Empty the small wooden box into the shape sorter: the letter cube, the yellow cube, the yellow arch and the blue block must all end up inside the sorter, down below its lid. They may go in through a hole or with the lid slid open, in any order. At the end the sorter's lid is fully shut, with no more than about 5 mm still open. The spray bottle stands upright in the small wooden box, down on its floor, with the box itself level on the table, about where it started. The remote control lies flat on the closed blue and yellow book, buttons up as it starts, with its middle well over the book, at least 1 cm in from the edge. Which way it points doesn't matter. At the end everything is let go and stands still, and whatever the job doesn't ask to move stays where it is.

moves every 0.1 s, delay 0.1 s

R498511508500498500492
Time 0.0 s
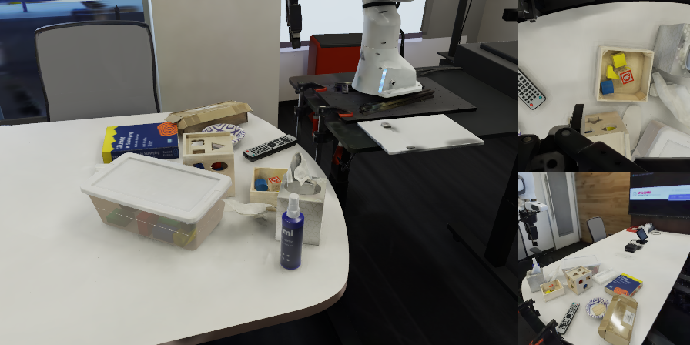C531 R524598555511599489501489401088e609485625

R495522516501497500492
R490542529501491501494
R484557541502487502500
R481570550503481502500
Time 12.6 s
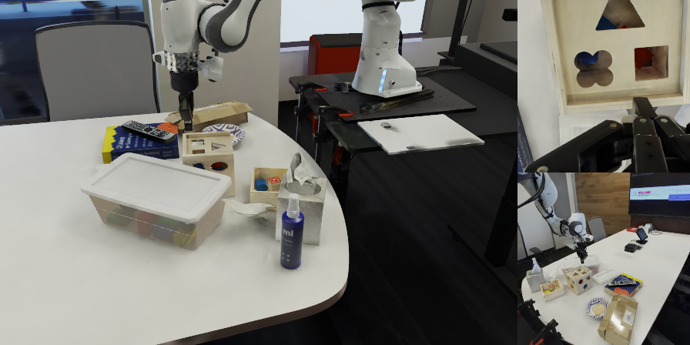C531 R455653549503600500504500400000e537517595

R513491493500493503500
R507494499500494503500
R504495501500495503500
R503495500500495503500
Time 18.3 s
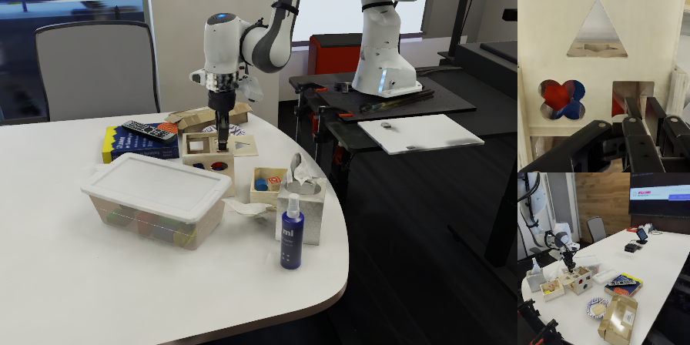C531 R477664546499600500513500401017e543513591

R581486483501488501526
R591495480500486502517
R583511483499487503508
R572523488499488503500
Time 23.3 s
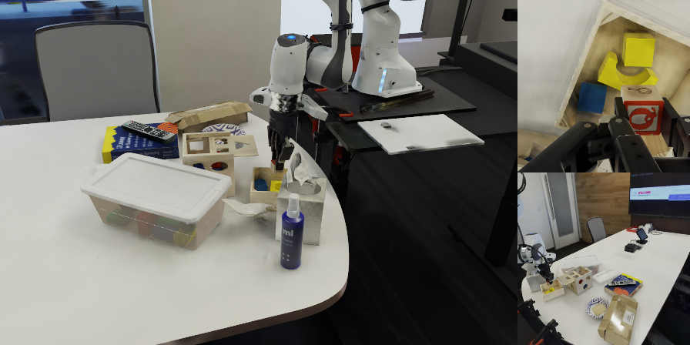C531 R513672540494600500531502405029e554511580

R440438538500509496490
R426454532500509495490
R417468524499508495490
R411484515499507495490
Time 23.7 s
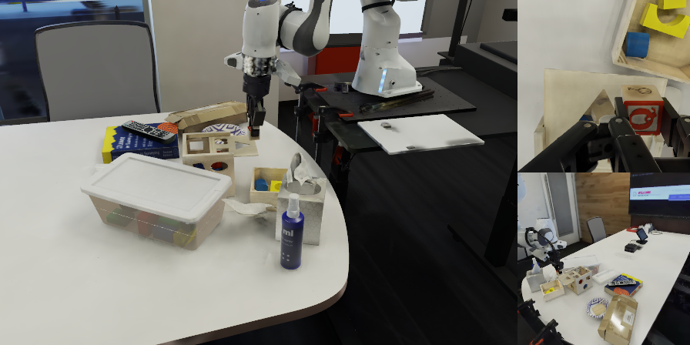C531 R495654552496600501519502402029e556501595

R408496508499505495490
R413511503499503496490
R418522499499500496490
R441536496499499496490
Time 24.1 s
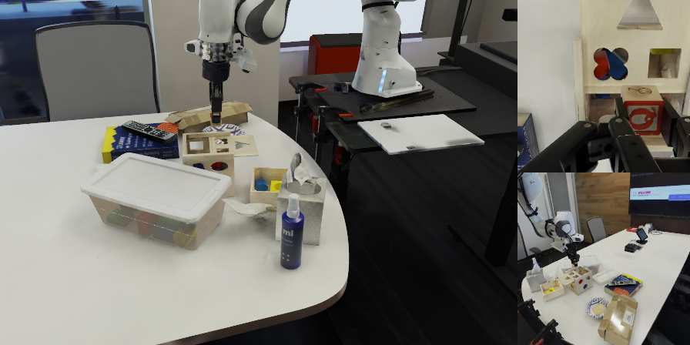C531 R469649557497600501511501401029e547505598

R460545495499498496490
R478552494499498496490
R489555494499498497490
R494551494498498498490
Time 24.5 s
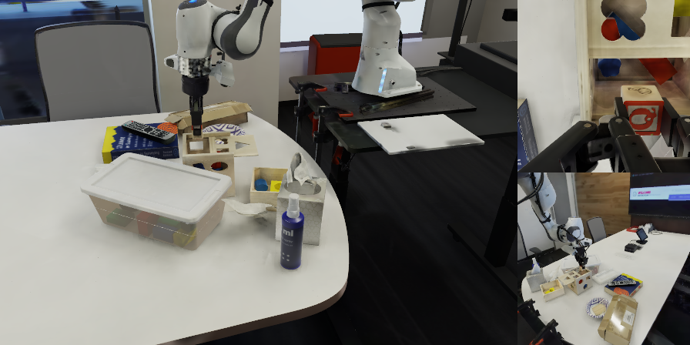C531 R458660557499600502510502401029e537516596

R496546495498498499490
R496531496498498499490
R494518496
R493507496
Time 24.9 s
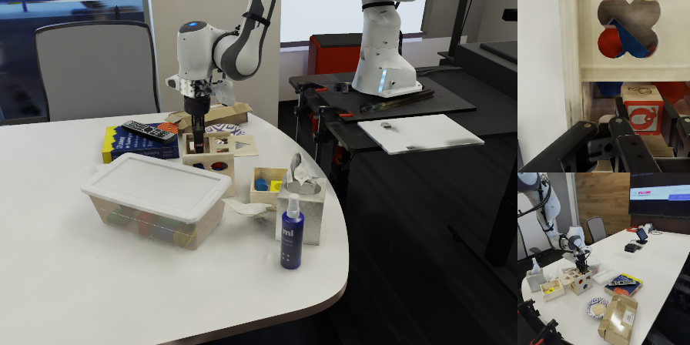C531 R459672557501600503511503401029e533524593

R492502496497498500490
R494501496497498500490
R495502497
R496502498
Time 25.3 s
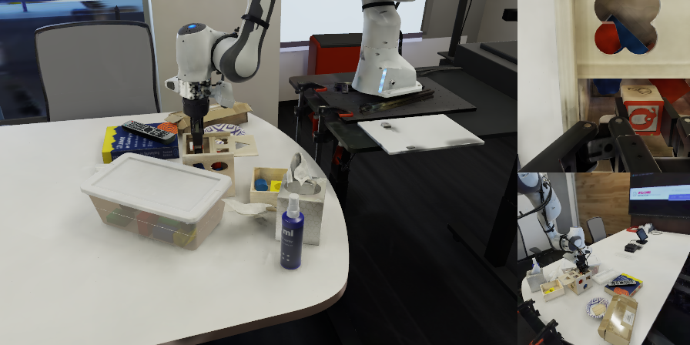C531 R458673556500600502511502401029e532525593

R497503500
R498502500
hold
hold
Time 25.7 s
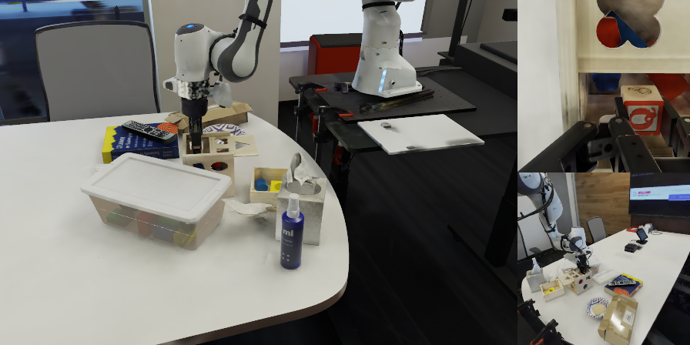C531 R457674556501600500512500401029e531526594

hold
hold
hold
hold
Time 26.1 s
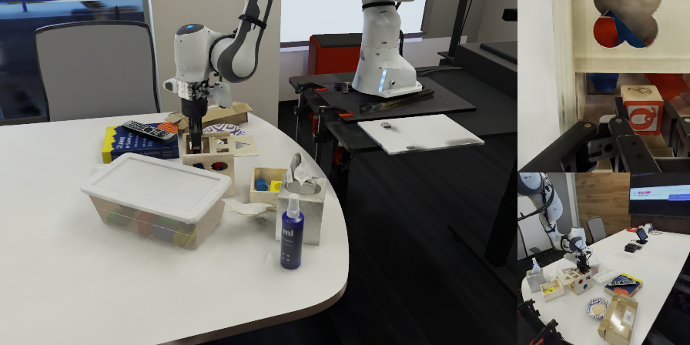C531 R457674556501600500513500401029e531526594

hold
R500499501501501500515
R500499501501501500515
R504488503501501500515
R508476505501501500508
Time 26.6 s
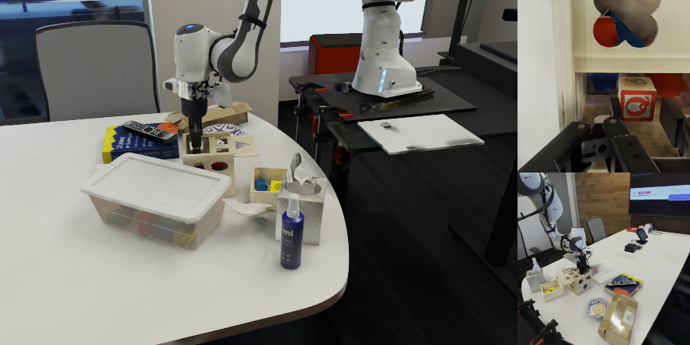C531 R457674556501600500513500401040e531526594

R511462506501501500532
R516451507501501500532
R532454503502502499529
R547461498502503499519
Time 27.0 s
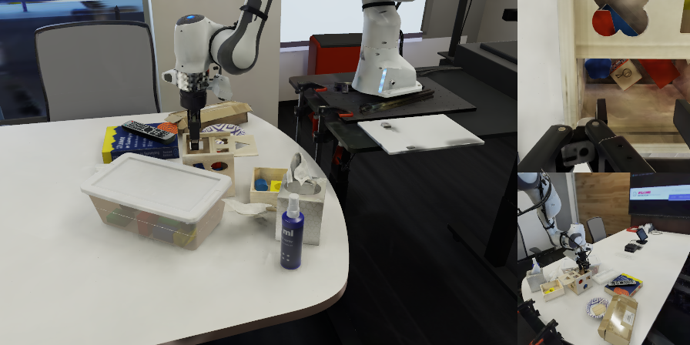C531 R456666555499600499513499401061e534521595

R570475490503506499510
R585485484504508500500
R593496481504510501500
R594502482504511503500
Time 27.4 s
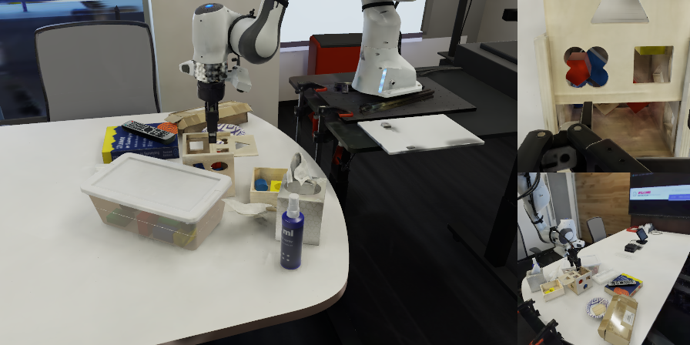C531 R473660549500600500508500400076e543512593

R591509485504512504500
R587515487504512504500
R578524490504511504500
R569532491504510504500
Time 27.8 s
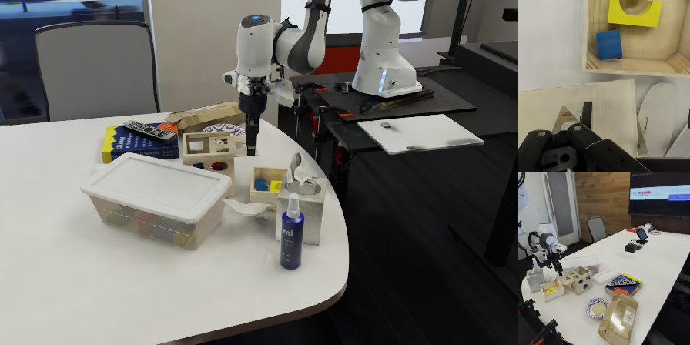C531 R499665540498600502498502400076e553509584

R546535497503507503500
R527537501503505503500
R509527505502503502500
R499516507502503502500
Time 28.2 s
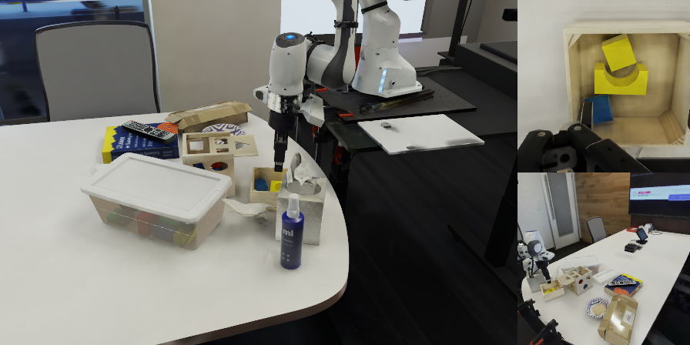C531 R515674537497600505492504400076e559512576

R496507505501502502500
R496501503
R498500501
hold
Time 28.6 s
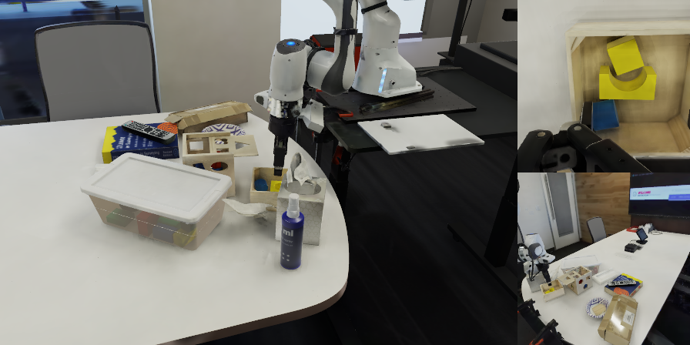C531 R515677538496600505490505401076e558515574

hold
hold
hold
R500501502
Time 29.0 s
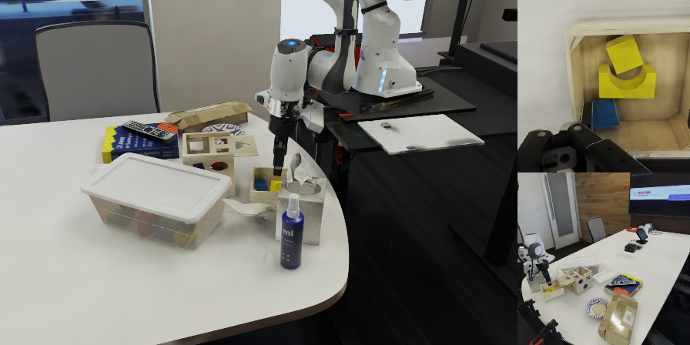C531 R515677538495600505489505401076e558515573

R500501502
hold
hold
hold
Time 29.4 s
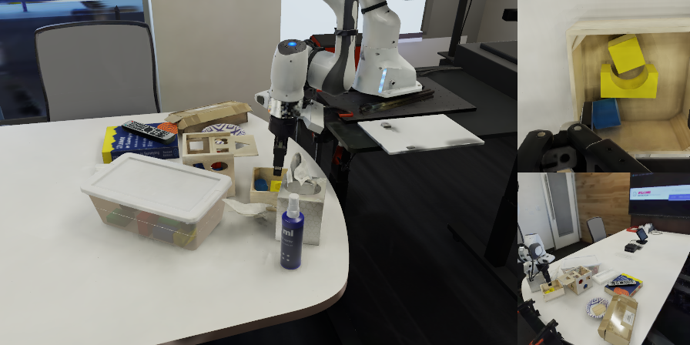C531 R515677538495600506489505401076e558515573

hold
R499511500
R498523500500498500500
R497535500
R495543499
R494543498
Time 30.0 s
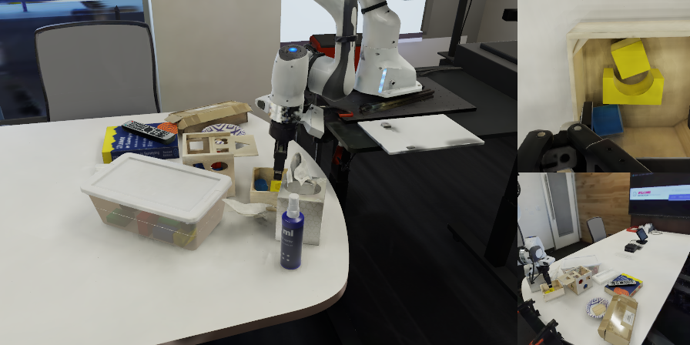C531 R515682539495600506490505401076e557519571

R494541497
R496533498
R498526498
R498516498
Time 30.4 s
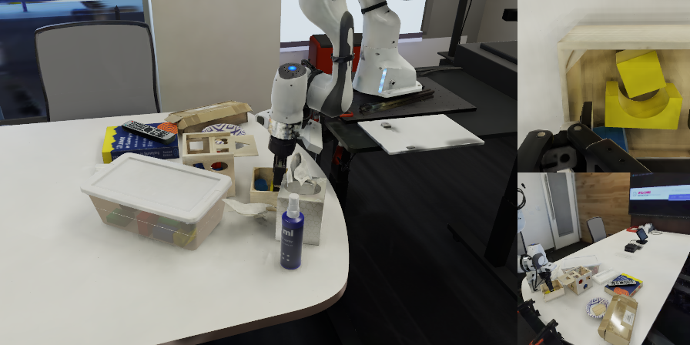C531 R514693540494600507491506401076e554527566

R499509497
R498504496
R499501496
R499501496
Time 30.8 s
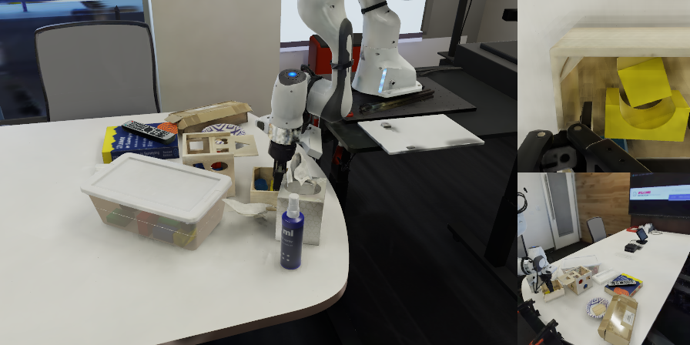C531 R514696540494600507492506401076e553530565

R499501497
R500501497
R501501498
hold
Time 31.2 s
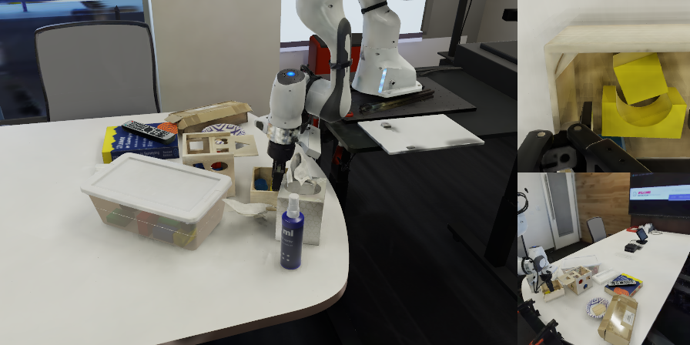C531 R514696540494600506491505401076e552531565

hold
hold
hold
hold
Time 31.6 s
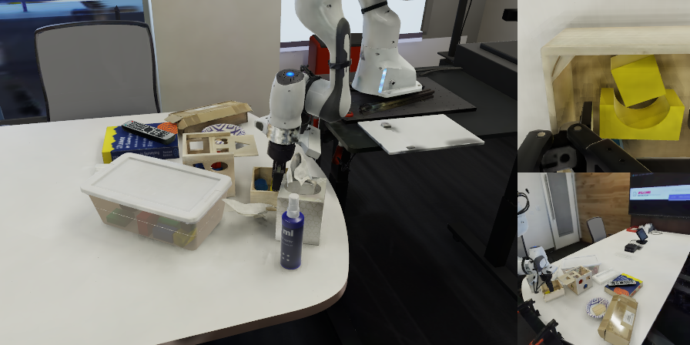C531 R514696539495600505491505401076e552531566

hold
hold
R499499500500500500460
R500499500500500500460
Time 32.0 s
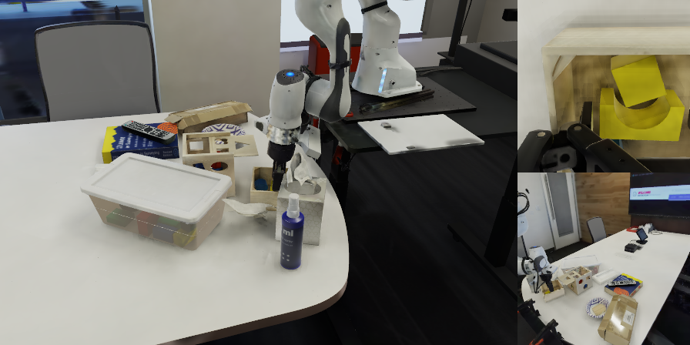C531 R514696540495600505491505400074e552531566

R500499500500500500460
R500498500500500500460
R500498500500500499460
R500498500500500499460
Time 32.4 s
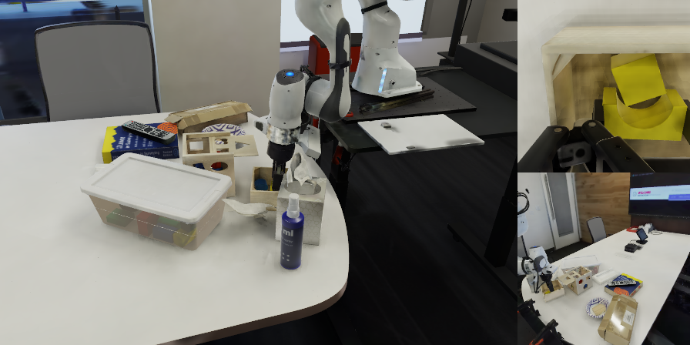C531 R514696539495600505492505400060e552531566

R498486503500500499460
R495474505
R491456507
R488442509
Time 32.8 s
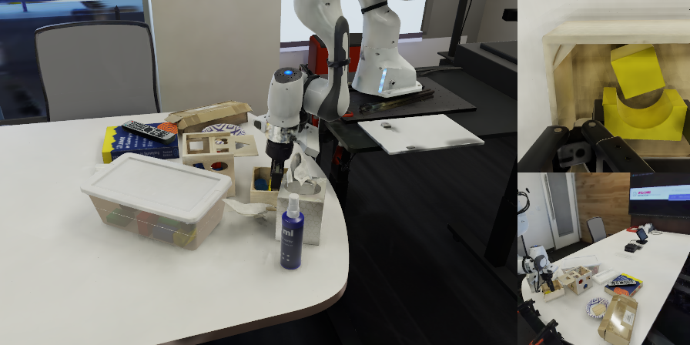C531 R512694539495600505492505400060e552529567

R498431511501499500490
R509426513
R514421516500496500490
R514418518500494500490
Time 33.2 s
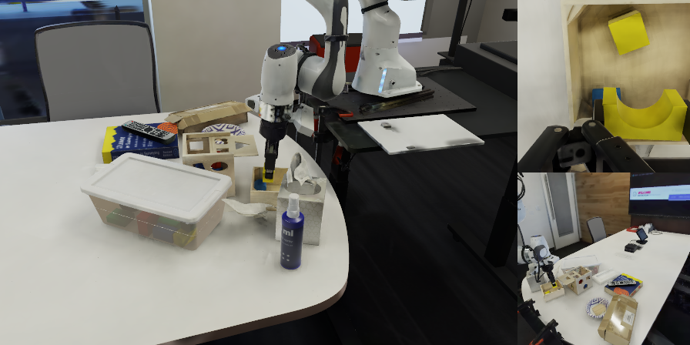C531 R509678539495600504492504400060e555516575

R499426520500493500490
R484435521500493500490
R458453523500491500490
R438469524499490500490
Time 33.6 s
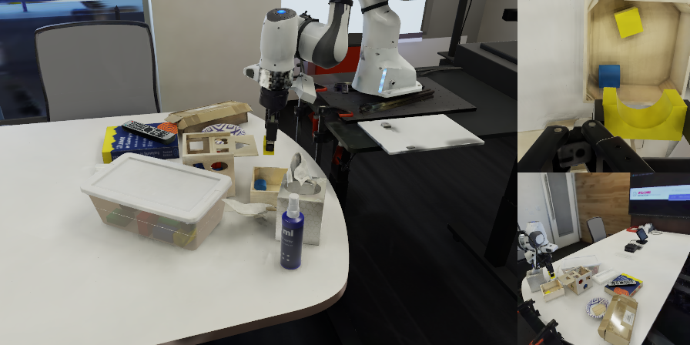C531 R507658541496600503498502400060e561503586

R423486522499490500490
R416498516499490500490
R413508510499492500490
R413516505499493499490
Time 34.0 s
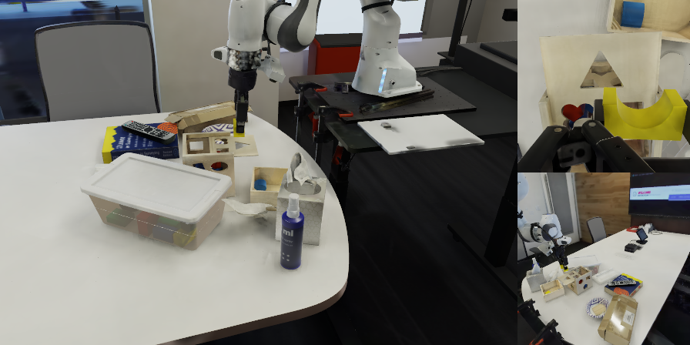C531 R485651549494600500508501400060e555502594

R423521502500495499490
R431522500
R451528497
R468532494
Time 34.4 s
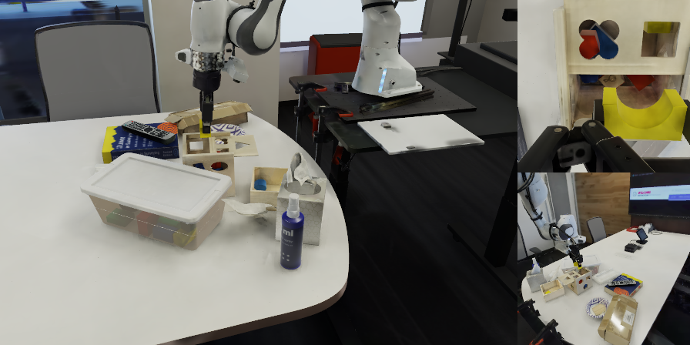C531 R463654553495600500513500401060e543511595

R483540493
R492546493
R496545495
R497542496
